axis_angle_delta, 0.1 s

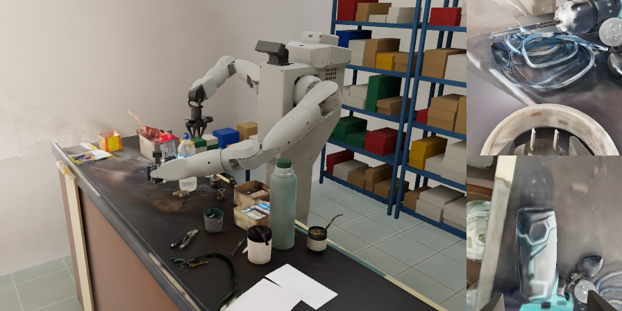R 324 -361 177, 13 20 -97, 96 21 17, 50. L 567 -319 46, -39 -85 -35, -91 42 0, 32. Camera 1366 1490 844, -53 -77 -34, -82 57 0

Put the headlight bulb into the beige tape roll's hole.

right position: 0.0 0.0 0.0; rotation: -0.57 -0.59 -0.57 0.1; gripper: 5.0
left position: 0.0 0.0 0.1; rotation: -0.08 -0.13 -0.99 0.9; gripper: 2.6
